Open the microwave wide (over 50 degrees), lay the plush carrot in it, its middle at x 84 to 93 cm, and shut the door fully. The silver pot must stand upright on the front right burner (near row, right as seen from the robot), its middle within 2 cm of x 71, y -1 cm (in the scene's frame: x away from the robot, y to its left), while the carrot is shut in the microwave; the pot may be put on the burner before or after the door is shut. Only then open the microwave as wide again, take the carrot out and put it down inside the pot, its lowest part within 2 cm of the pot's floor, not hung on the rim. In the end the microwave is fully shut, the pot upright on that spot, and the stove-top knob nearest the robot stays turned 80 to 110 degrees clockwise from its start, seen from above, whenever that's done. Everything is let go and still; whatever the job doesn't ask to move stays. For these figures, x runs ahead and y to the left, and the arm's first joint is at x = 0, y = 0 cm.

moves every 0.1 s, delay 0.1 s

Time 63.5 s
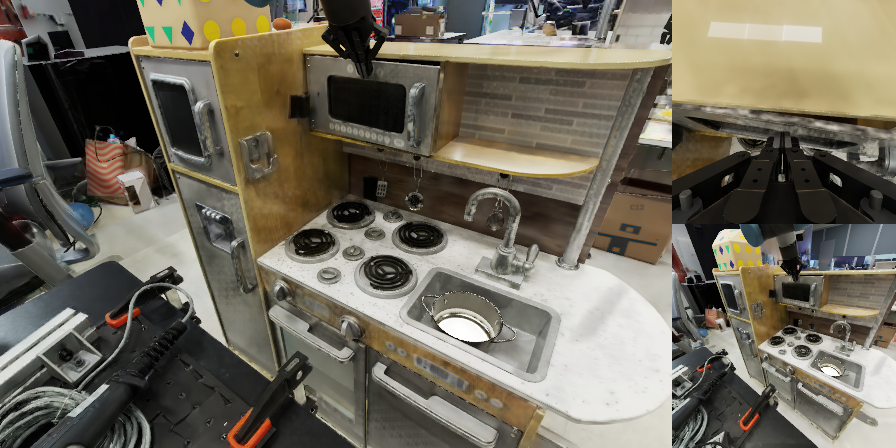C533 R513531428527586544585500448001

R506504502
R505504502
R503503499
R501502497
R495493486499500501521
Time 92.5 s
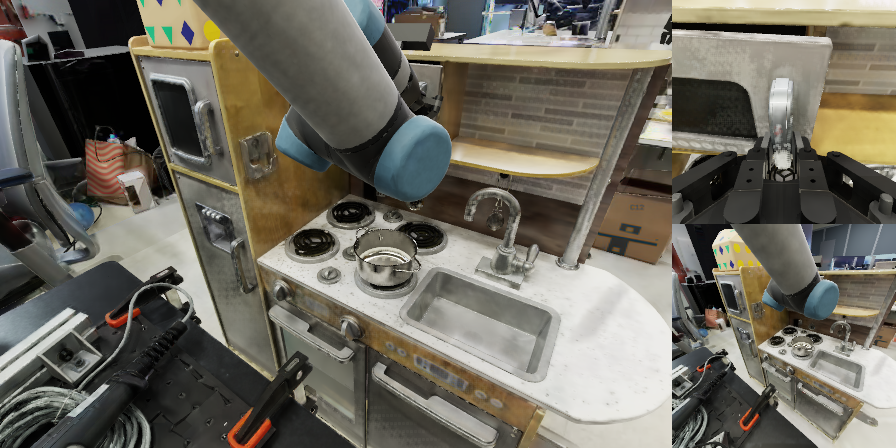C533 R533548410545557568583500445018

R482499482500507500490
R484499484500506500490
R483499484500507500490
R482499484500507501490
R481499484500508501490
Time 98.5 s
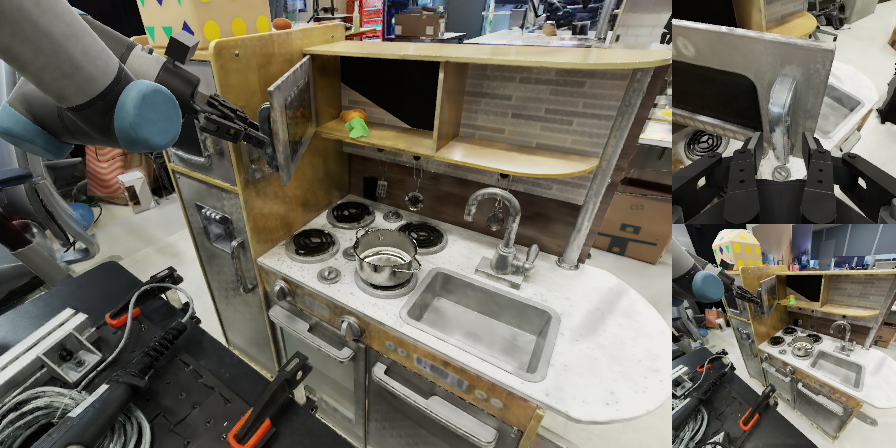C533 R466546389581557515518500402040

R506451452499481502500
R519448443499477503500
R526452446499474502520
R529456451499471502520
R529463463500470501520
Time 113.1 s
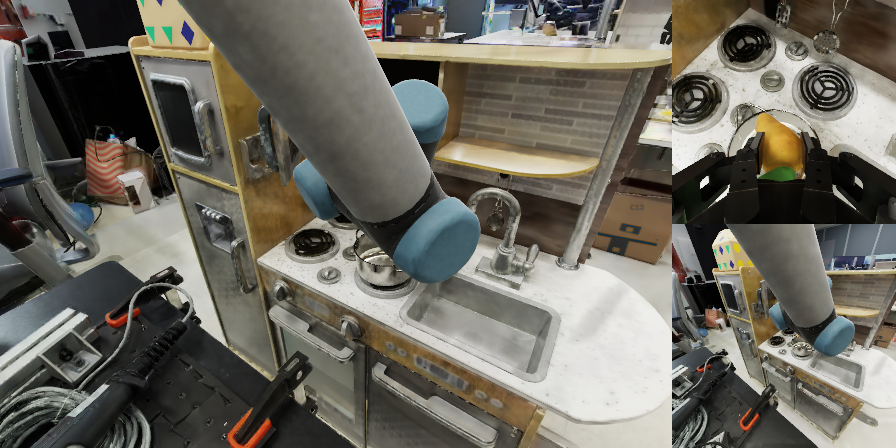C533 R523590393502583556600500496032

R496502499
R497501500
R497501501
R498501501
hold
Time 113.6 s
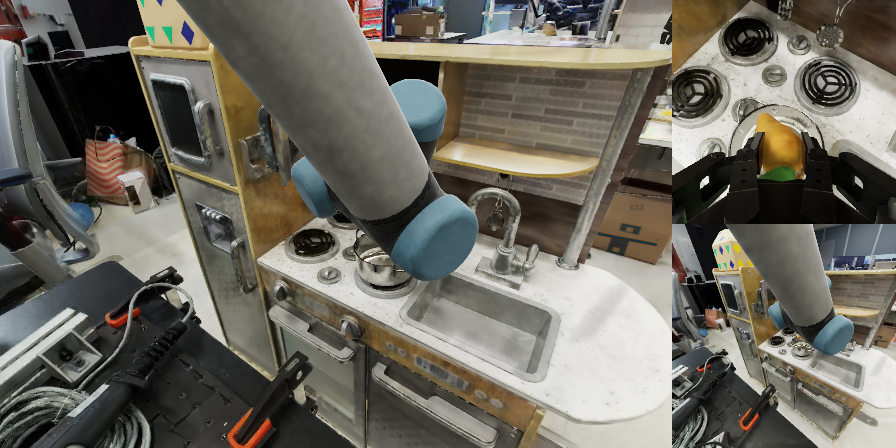C533 R522590392502584554600500497032

hold
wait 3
R500506499
R500512498
R500518498
R500523497
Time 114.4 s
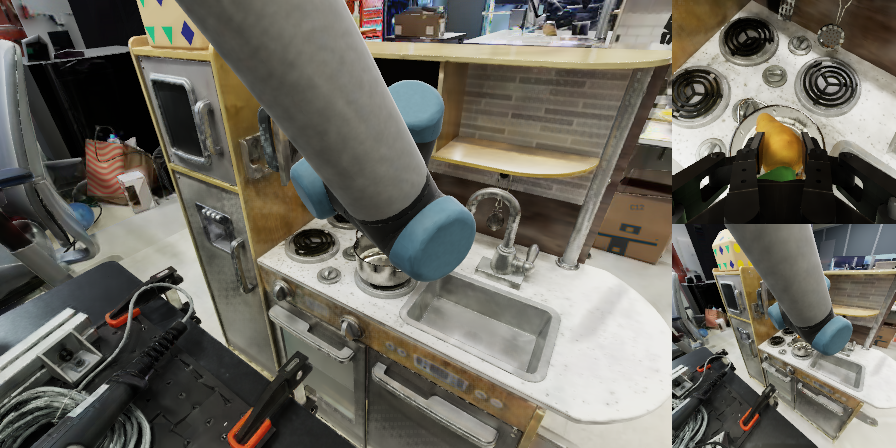C533 R522591393502584555600499497032

R500525497
R500526497
R501527497
R501527498
R502527498
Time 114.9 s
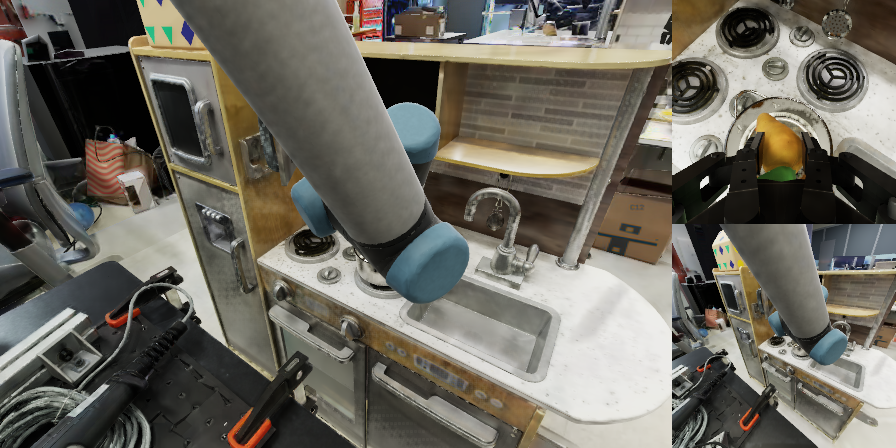C533 R521598392502584555600500497032

R502525498
R502524498
R502521498
R503518498
R503513499500500501515
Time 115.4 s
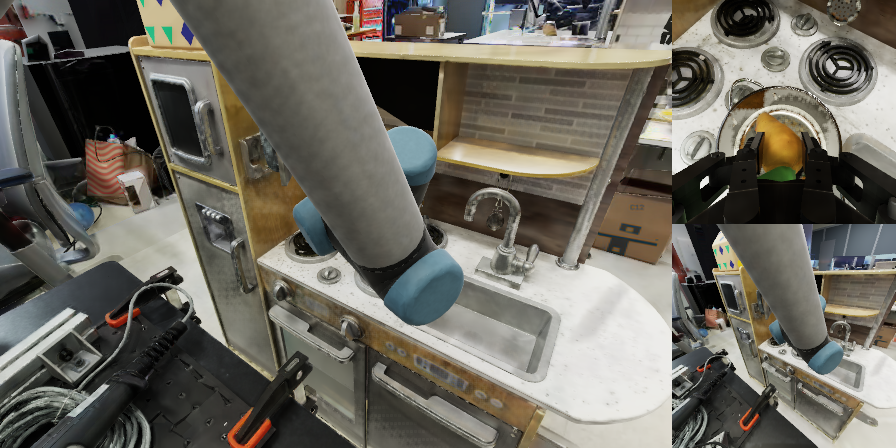C533 R521605392502584554600500497032

R503509499500500501515
R503506499500500501521
R502504498500500500521
R501503498500500500519
R502500498500500500506
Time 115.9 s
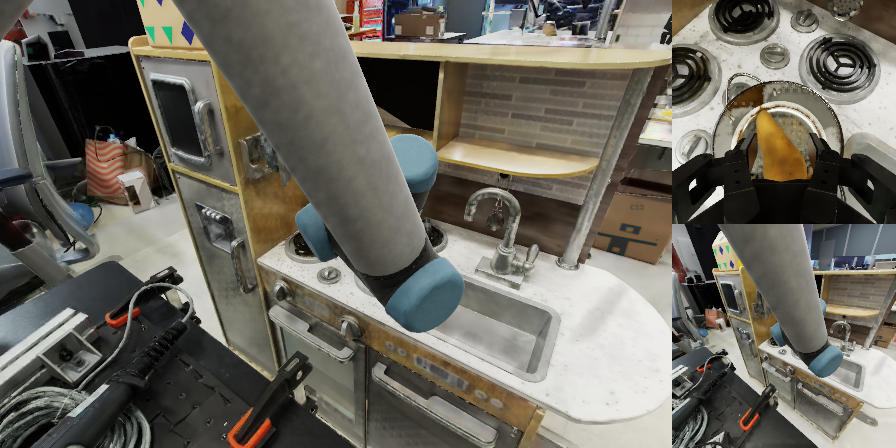C533 R521607392502584555600500497052

R501483496
R501467493
R498446493500502500460
R495429494500503500460
R489418500501506500460
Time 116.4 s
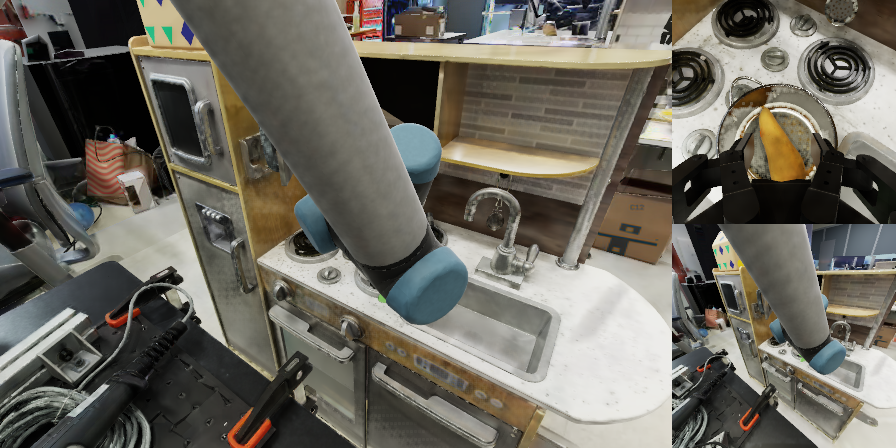C533 R521599391502584555600500497052

R484413505502509500490
R486432506502508500460
R483431509502509499472
R481429512502510499486
R478423514502511499488
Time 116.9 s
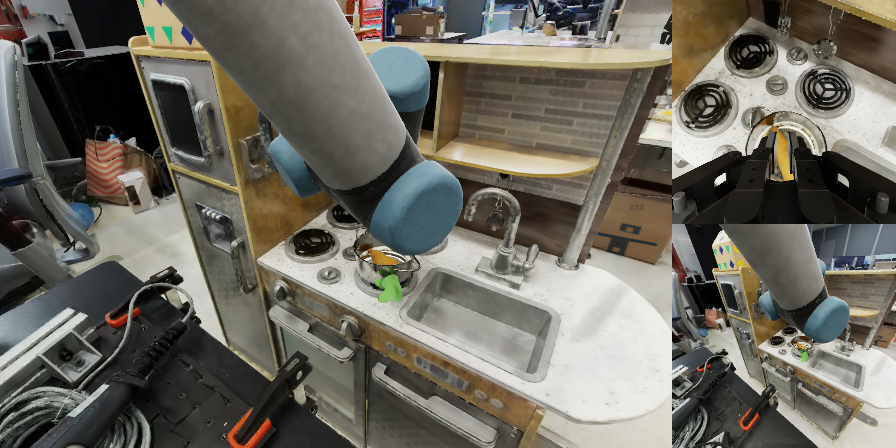C533 R518577392506583556599500488005

R475417516503512499500
R479434513502509500500
R476434514503509500500
R472433516503510500500
R466429519503510499499
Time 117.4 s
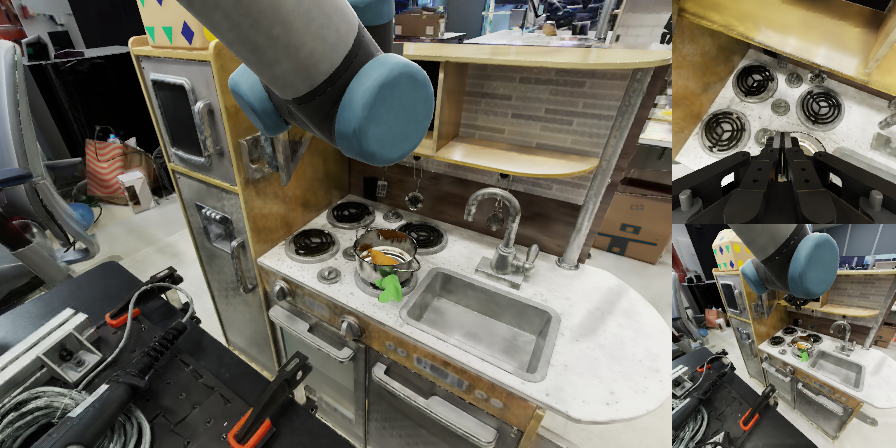C533 R512556397513581557598500478002

R460425522503511499499
R455424525503512499499
R463442519502509499499
R461442520502509499499
R455444519500509500499
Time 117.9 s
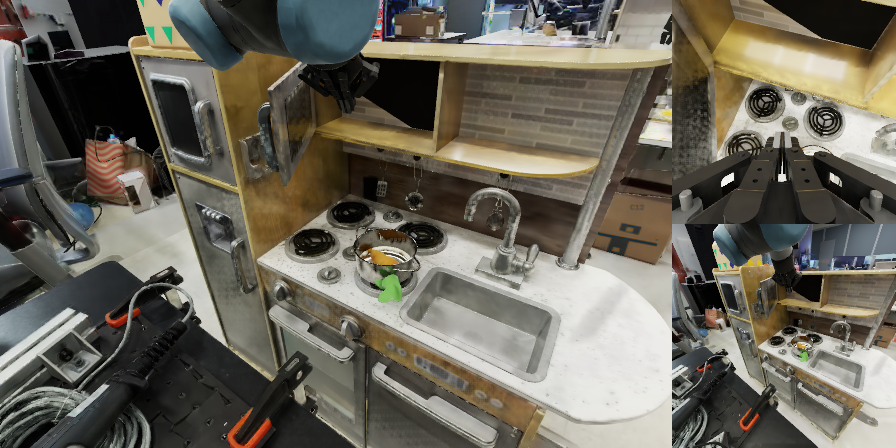C533 R500535403520580557594500466002

R447442520499511500499
R450450516498510501499
R457460512498508501499
R464470507498506501499
R470477505498505501499
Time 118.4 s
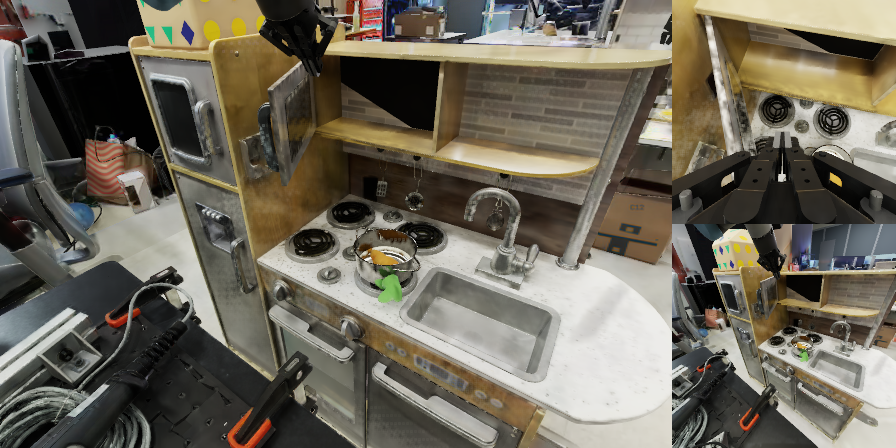C533 R488523408524581553591500458002

R473481503497505501499
R475483503497504501499
R477484502497504501499
R479486502498503501499
R481486502498503501499
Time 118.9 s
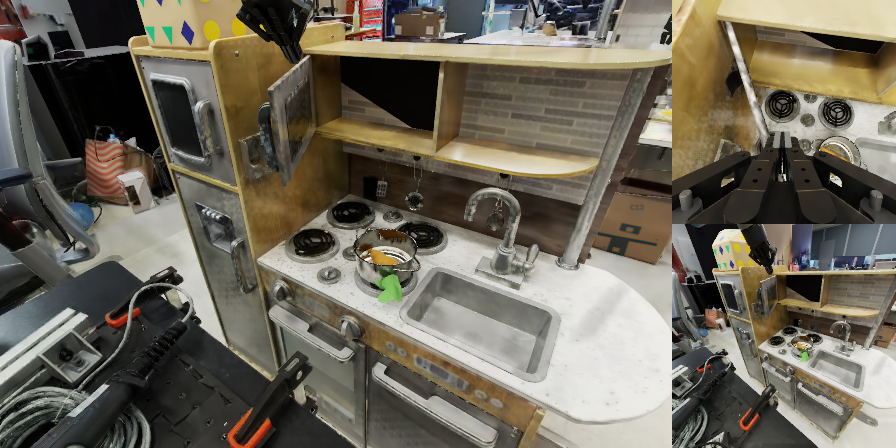C533 R481519408525583549589500454002

R482487502498503501499
R483487502498503501499
R484488502499503501499
R485489502
R486489501499502500499
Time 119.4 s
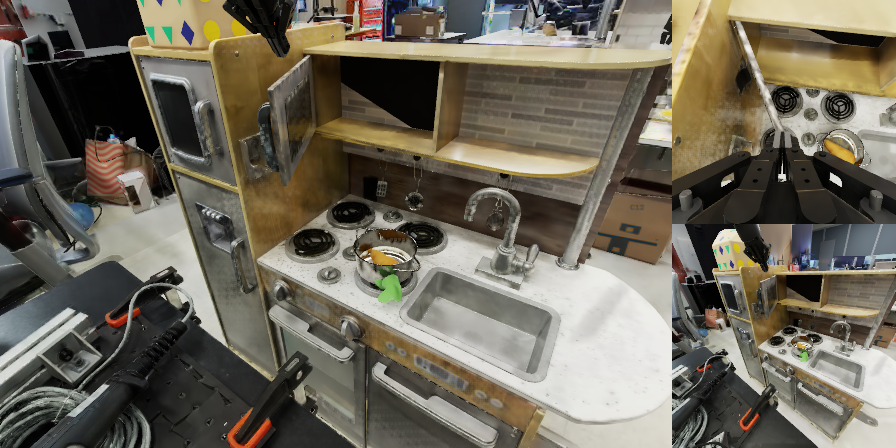C533 R476517409525585546587501451002

R488490501
R489490501499502500499
R490491501
R490491501
R491492501499501500499
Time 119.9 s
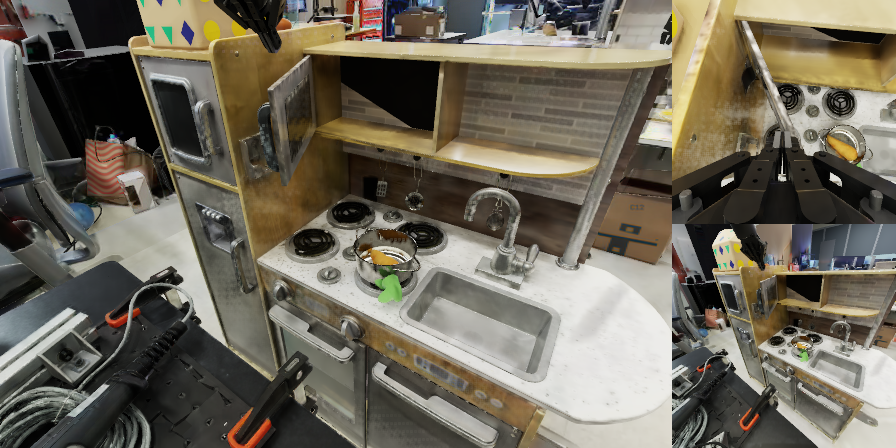C533 R473515409526586545586500450002

R491492501
R492492501
R493493501500501500499
R494493501
R494493501
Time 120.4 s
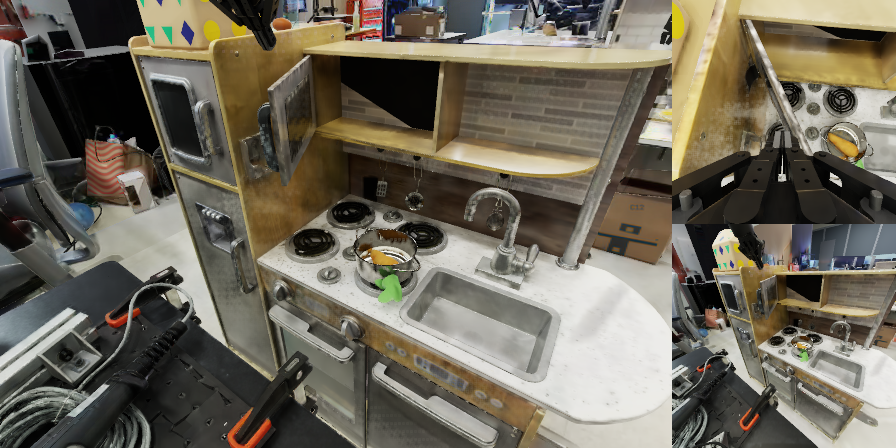C533 R471514409526586544586500449002

R494493501
R494493500500501500499
R494493500
R494493500
R494493501
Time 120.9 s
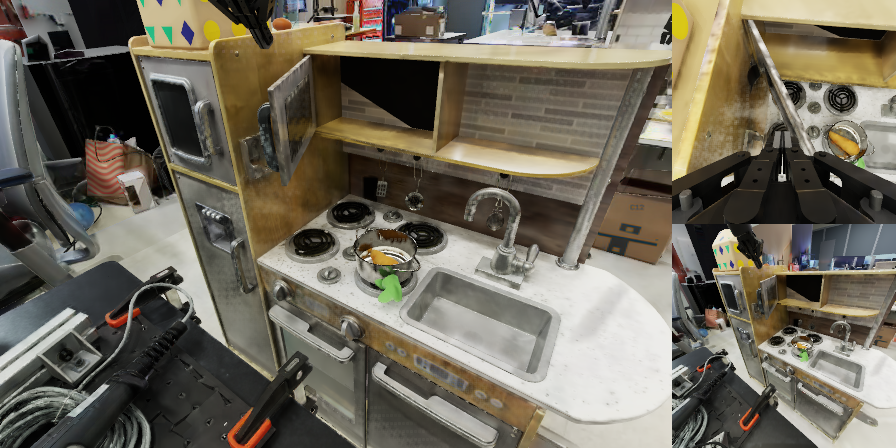C533 R470514409526586543586500448002

R494493501500501500499
R494494501
R494494501
R495494500
R496494500
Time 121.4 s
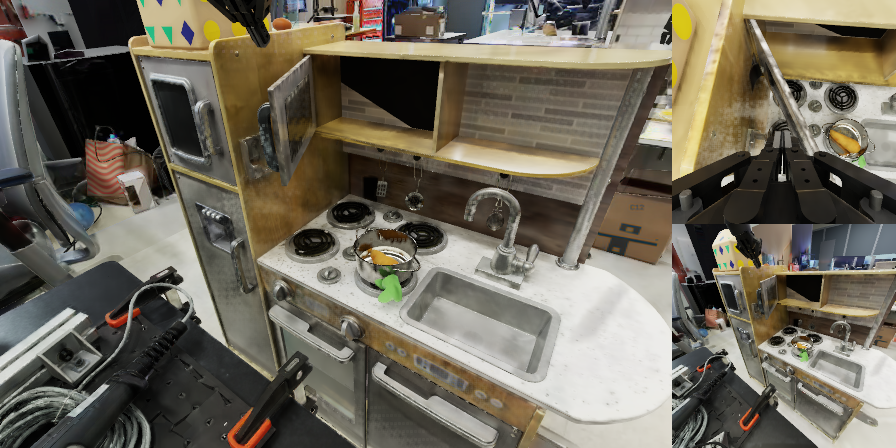C533 R469513410526587543585500448002

R497494500
R498495500
R498495500
R498496500
R499497500
R499498500
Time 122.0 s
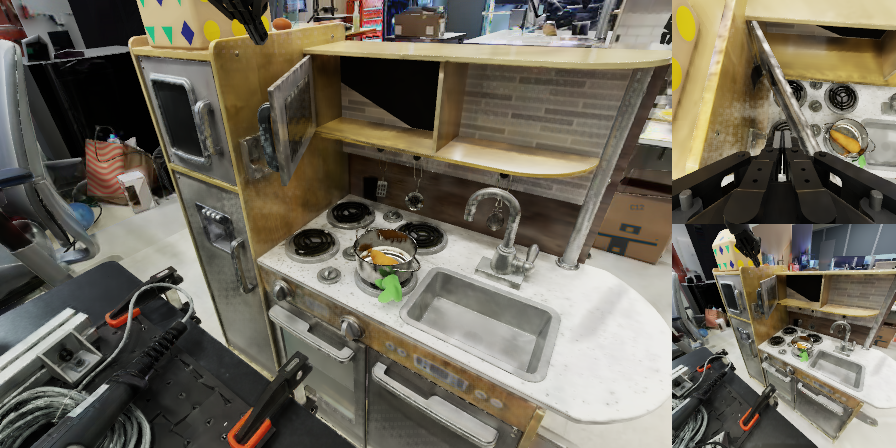C533 R468512410526586543585500448002

hold
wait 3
R501507500
R502513500
R503519500
R503519500
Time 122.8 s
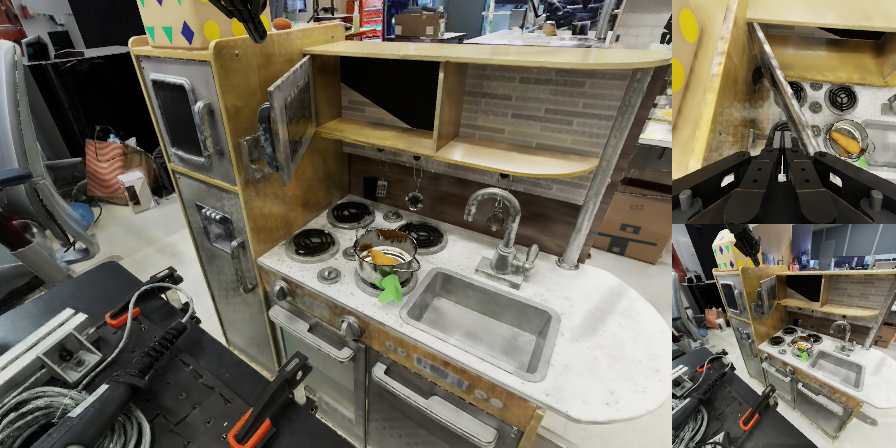C533 R468512410526586543585500448002

R503522500
R503524500
R504526499
R504523499
R503524499
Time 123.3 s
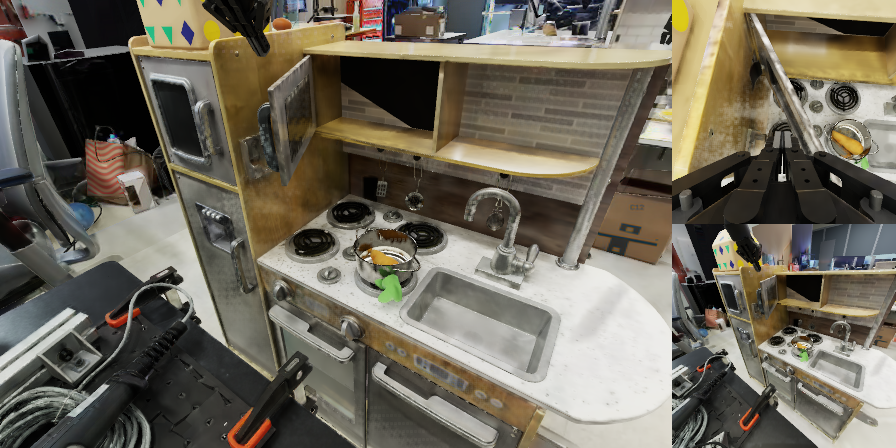C533 R469518410526586543585500448002

R503525499
R503527498
R503523498
R503524498
R503525499
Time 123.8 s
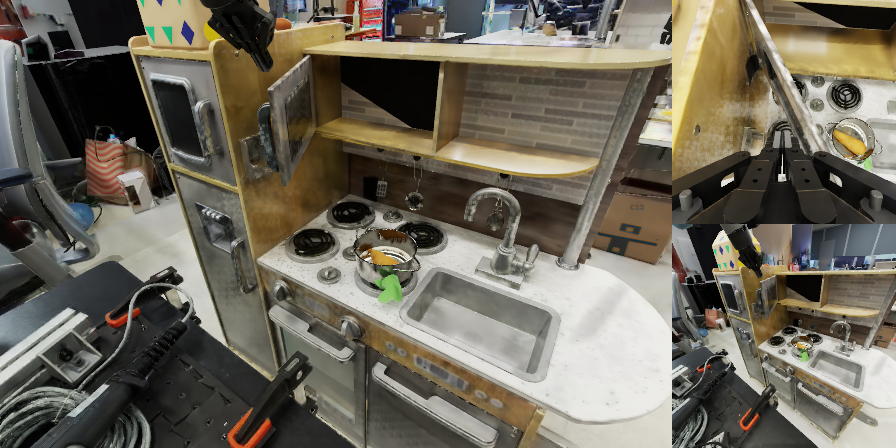C533 R469524410526586544585500448002

R504527499
R503523499
R508519501
R513515503
R518512504
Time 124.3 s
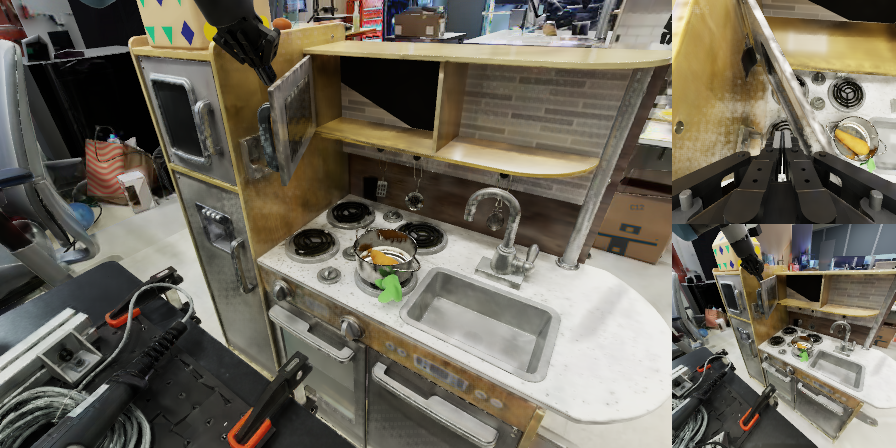C533 R470529411526586543585500448002

R520510505
R522507506
R523505507
R524504507
R523504507
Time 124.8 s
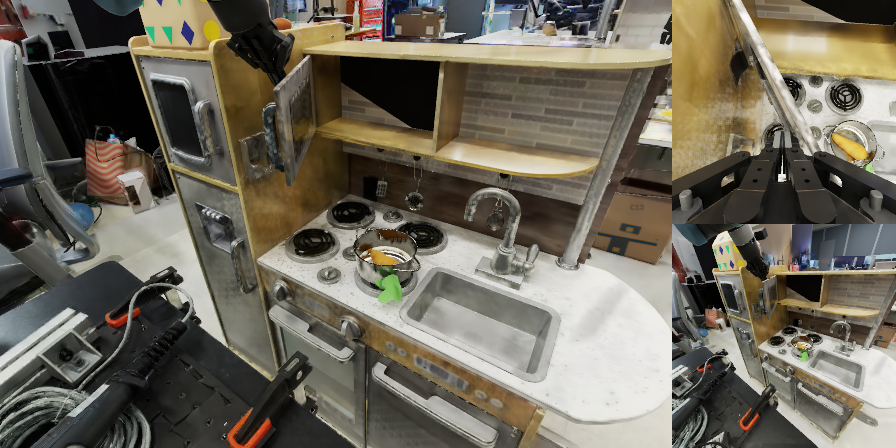C533 R476530412526586543585500448002

R524504507
R524504507
R525504507
R524503507
R525503507
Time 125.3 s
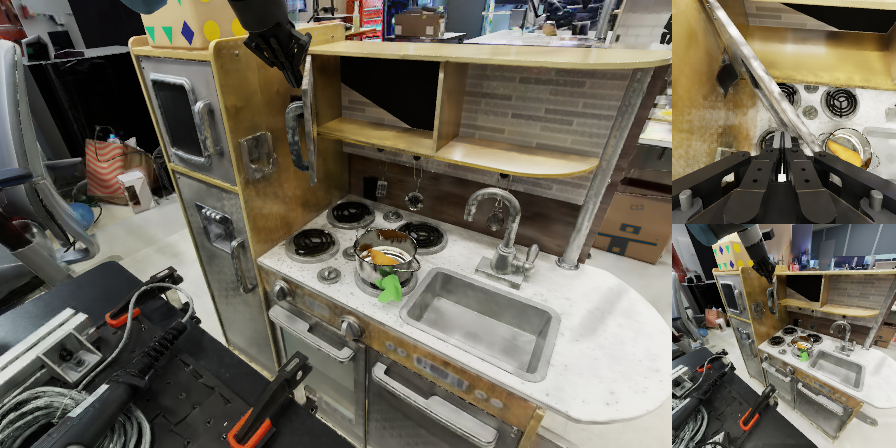C533 R482531415526586543585500448002

R525503507
R525504508
R524504507
R524504507
R525504507
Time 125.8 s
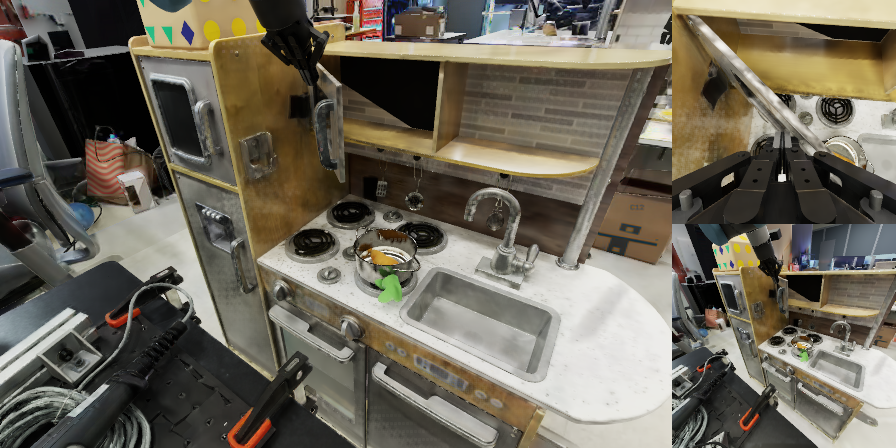C533 R489531417526586543585500448002

R525504507
R524504507
R524504507
R525504507
R525504507
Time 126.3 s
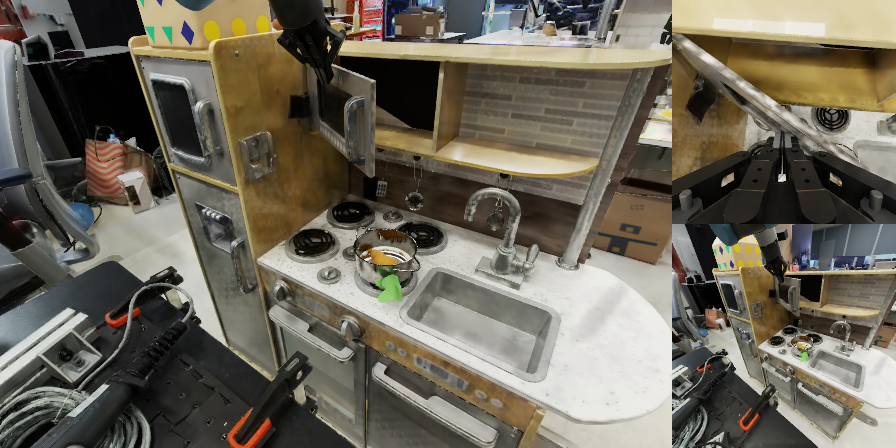C533 R495531420526586543585500448002

R524504507
R525504507
R525504507
R525504507
R524504507
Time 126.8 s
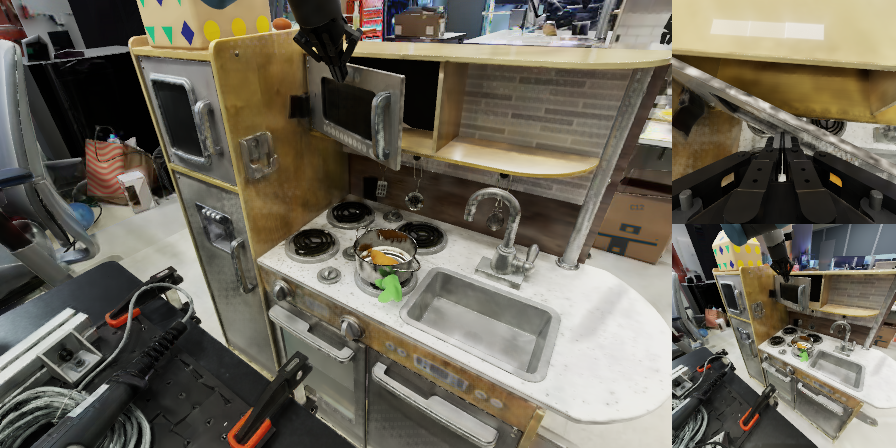C533 R502531423526586543585500448002

R525504507
R525504507
R526504507
R524504506
R521504508
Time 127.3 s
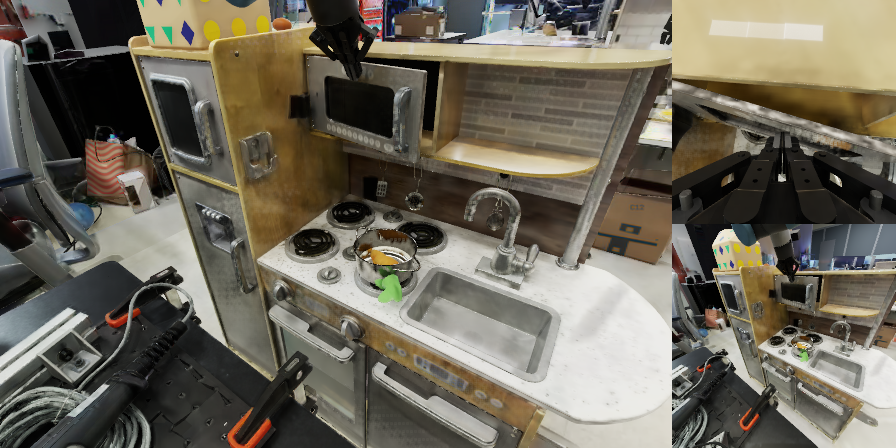C533 R509530425526586543585500448002

R518504509
R515504509
R512504508
R510504506
R508505504
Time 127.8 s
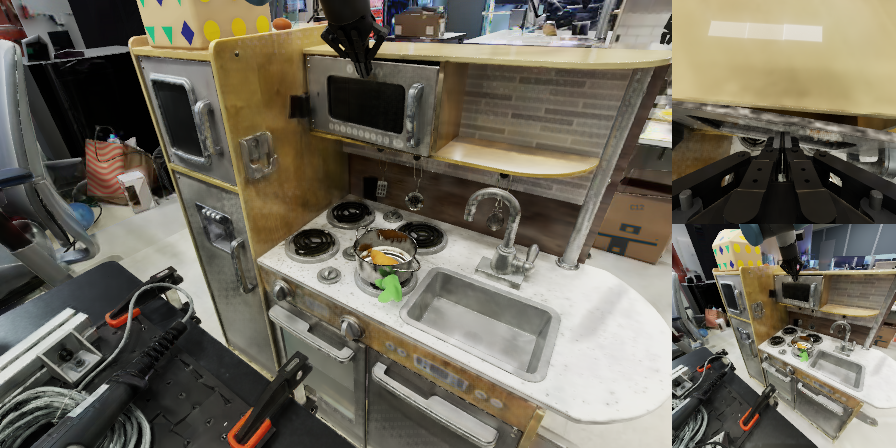C533 R513530428526586543585500448002

R506505503
R505505502
R503503499
R501501497
R496493487499500500540
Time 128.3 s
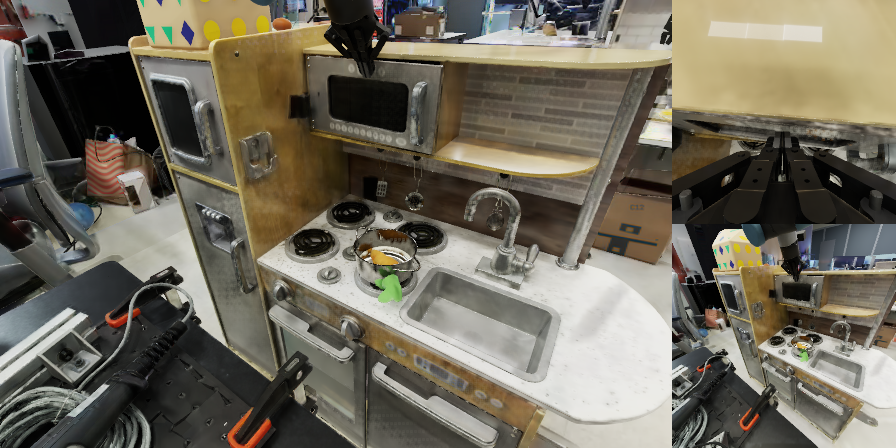C533 R513530429526586543585500448002

R491485478499500500540
R484474466499500500540
R479466457499501500540
R475461450500501501540
R473457446500501501540
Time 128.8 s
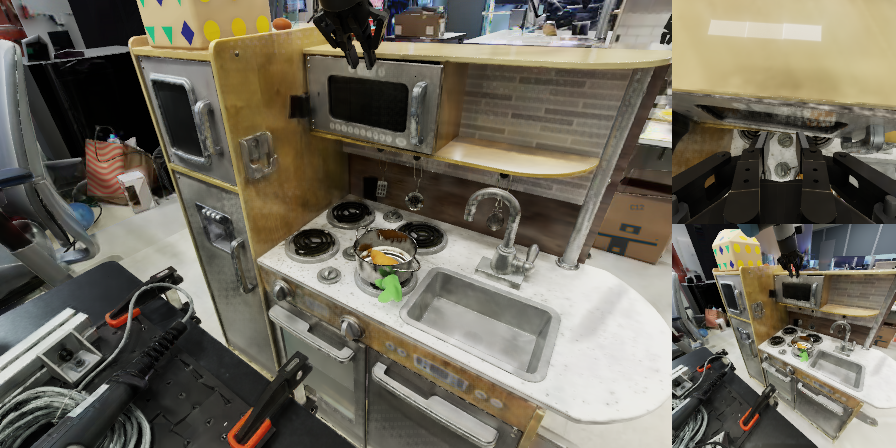C533 R509523421527586543585500448039

R479467457500500501540
R485478470500500500540
R492489482500500500537
R496496490499500500525
R499500494499500500511
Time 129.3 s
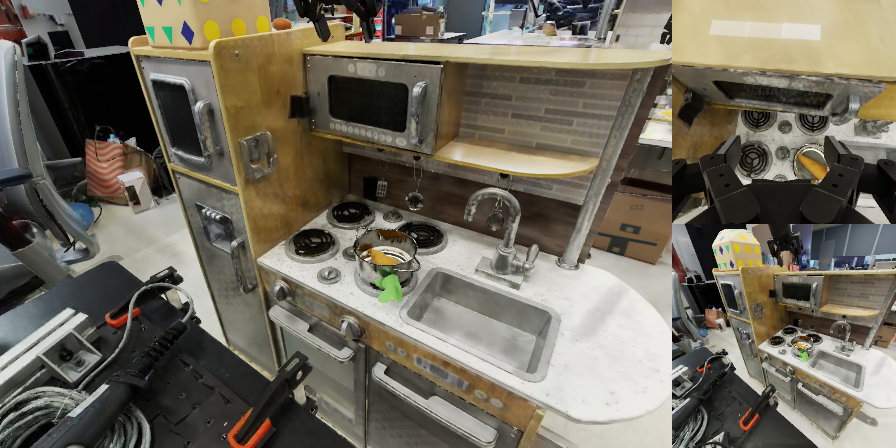C533 R504515411526586543585500448081

R500501496499500500505
R501502497
R501502498
R501501499
hold
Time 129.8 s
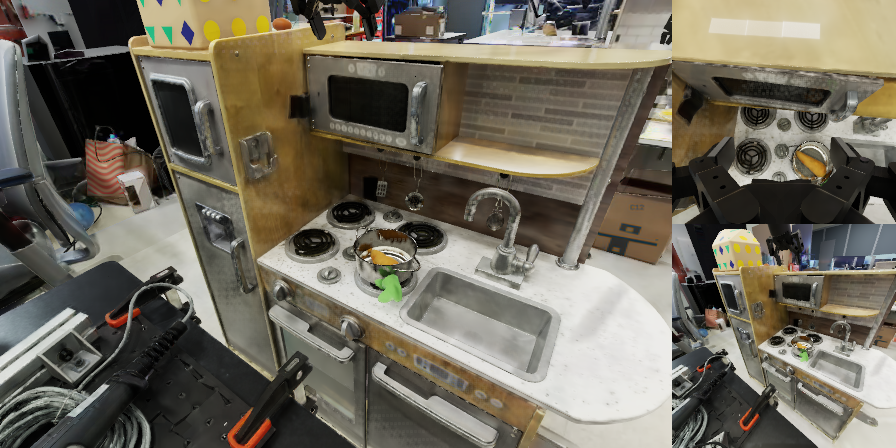C533 R504515410526587542585500448085

hold
hold
hold
hold
hold
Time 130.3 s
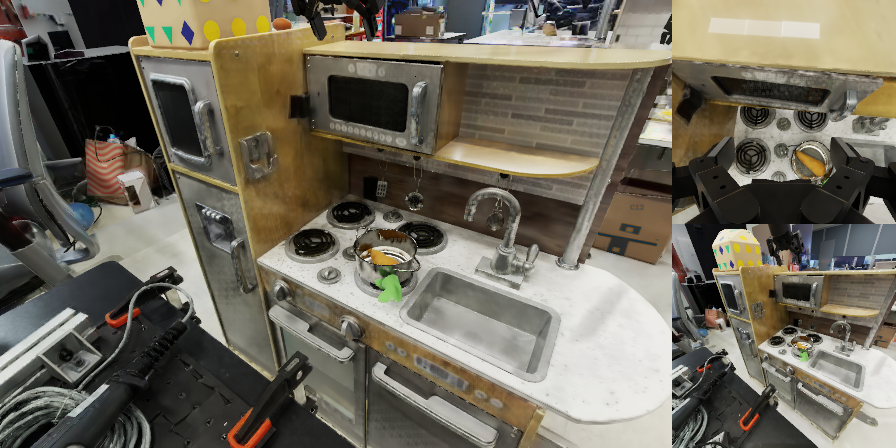C533 R504515410526587542585500448085

hold
hold
hold
hold
hold
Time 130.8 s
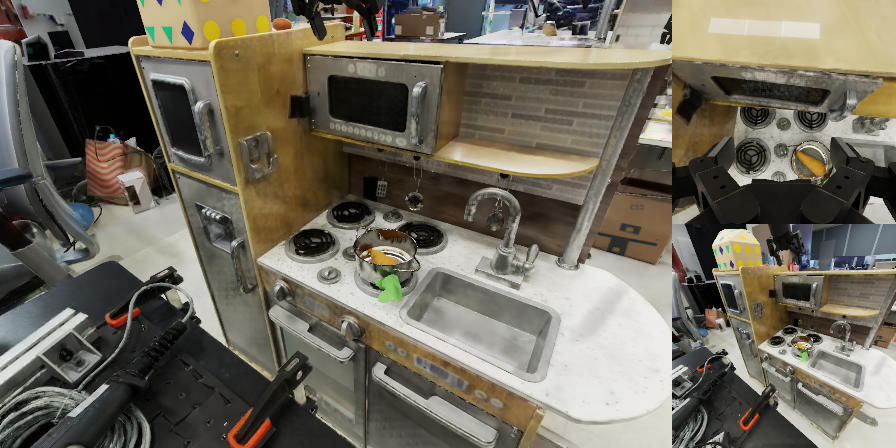C533 R504515410526587542585500448085

hold
hold
hold
hold
hold
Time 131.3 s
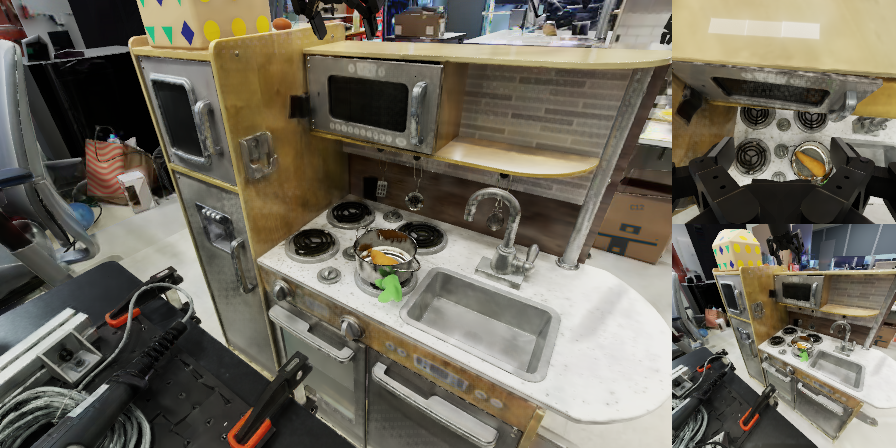C533 R504515410527587542585500448085

done
